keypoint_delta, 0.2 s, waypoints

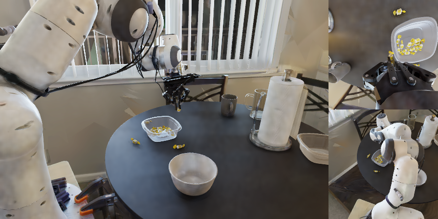R 67 420 1015, 14 99 3, -98 15 -14, 14. Camera 541, 0 39 92, 100 0 0

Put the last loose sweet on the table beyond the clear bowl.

R527569529493500498521497500
